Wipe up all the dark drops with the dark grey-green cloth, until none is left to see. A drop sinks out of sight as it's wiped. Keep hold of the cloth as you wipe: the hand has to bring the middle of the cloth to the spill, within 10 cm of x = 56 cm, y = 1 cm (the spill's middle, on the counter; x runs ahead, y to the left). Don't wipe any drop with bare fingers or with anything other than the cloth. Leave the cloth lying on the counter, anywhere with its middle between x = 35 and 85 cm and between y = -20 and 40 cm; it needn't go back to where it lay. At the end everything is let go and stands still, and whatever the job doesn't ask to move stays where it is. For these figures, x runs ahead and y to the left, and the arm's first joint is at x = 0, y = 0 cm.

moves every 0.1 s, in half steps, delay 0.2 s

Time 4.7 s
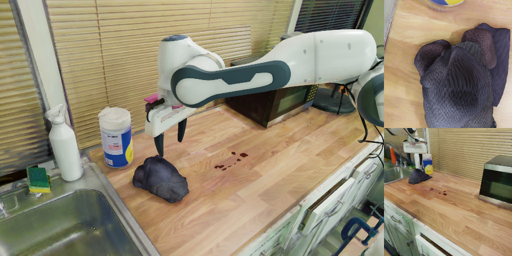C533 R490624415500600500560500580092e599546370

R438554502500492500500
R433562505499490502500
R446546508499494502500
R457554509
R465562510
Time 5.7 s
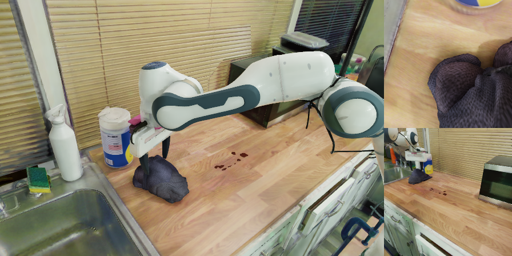C533 R478645414501600499555500583092e588558376

R497534505
R499528504
R501524504
R503524503
R503524503
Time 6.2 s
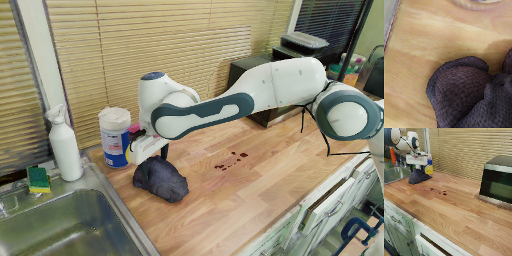C533 R477651414501600498555501583092e587560377

R503524503
R503518503505498503460
R503514503505498503460
R502508501503500503460
R503506503503500503460
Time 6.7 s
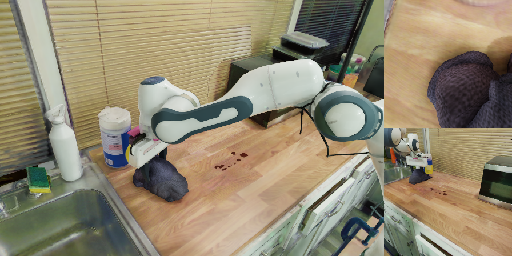C533 R477654414501600499555500584058e586561378

R503506503503500503460
R503506503503500503471
R504504501503500503485
R506500498502500501486
R508496498502500499486
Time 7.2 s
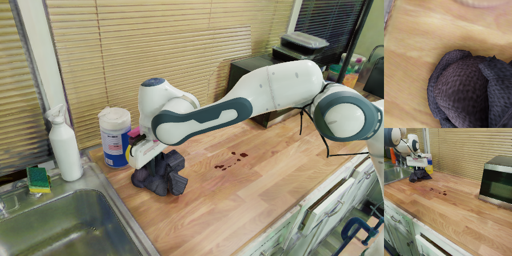C533 R477655415500600500555500583015e586561377

R508494498
R506494498
R503496497
hold
hold
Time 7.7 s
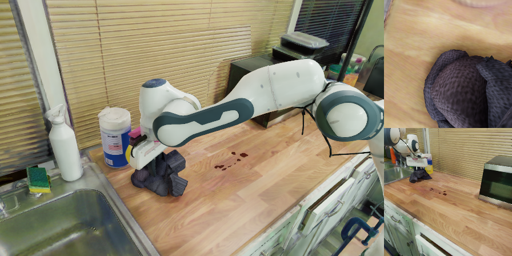C533 R478655415500600501555499584015e587560377

hold
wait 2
R526502511
R554502521
R569504528
R587502533
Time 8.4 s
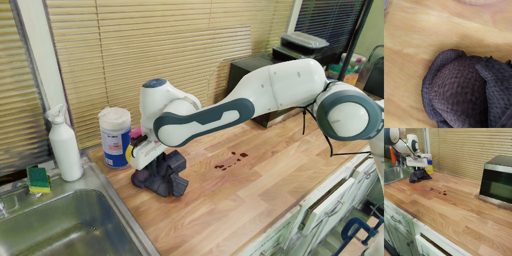C533 R479655416501600501556499583015e588558377

R596502534
R590502530
R591500527499494502490
R593500527499494502490
R586500523499494502490
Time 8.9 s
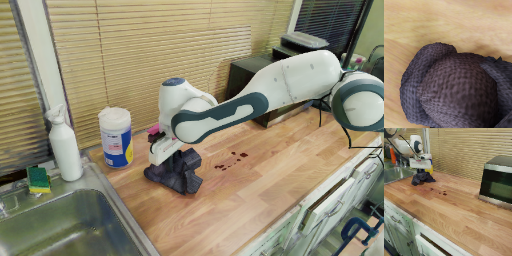C533 R494656423501600501557499582014e596552377

R588500524499494502490
R589500526499494502490
R582500524501494504490
R584498529501494504490
R586500531501494502490
